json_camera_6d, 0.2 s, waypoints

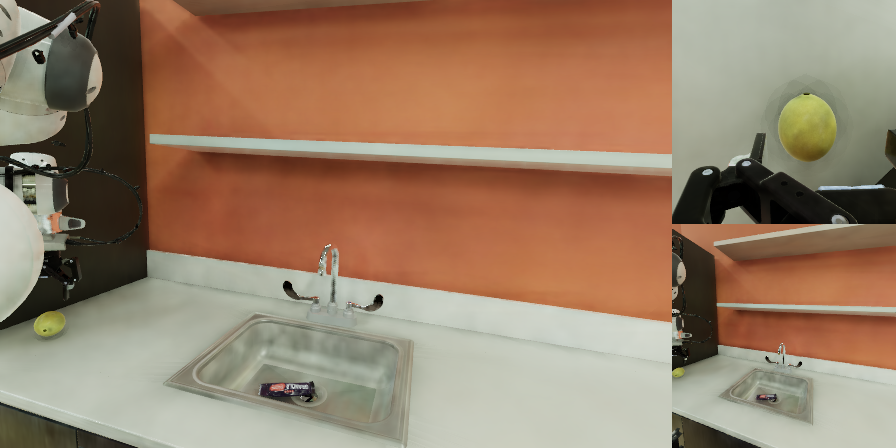R -702 186 783, -6 99 14, -91 1 -42, 88. Camera 551, 6 -99 -16
{"arm": {"position": [-0.702, 0.186, 0.783], "rotation": [0.418, 0.150, -0.896, -0.907, 0.006, -0.422], "gripper": 0.088}}

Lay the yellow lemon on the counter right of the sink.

{"arm": {"position": [-0.709, 0.192, 0.800], "rotation": [0.449, 0.168, -0.877, -0.892, 0.030, -0.451], "gripper": 0.088}}
